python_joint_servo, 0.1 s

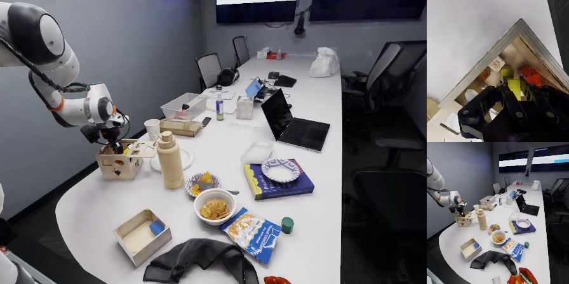R joints 28 48 4 -98 -6 146 59, 562 351 88, 0 0 -100, 40 92 0, 28. Camera 27 -415 645, 76 38 -53, 42 -91 -5
arm.servo_j([0.494, 0.837, 0.062, -1.704, -0.107, 2.547, 1.023])
arm.gripper.move(0.028)

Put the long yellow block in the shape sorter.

arm.servo_j([0.487, 0.828, 0.066, -1.712, -0.102, 2.546, 1.017])
arm.gripper.move(0.000)
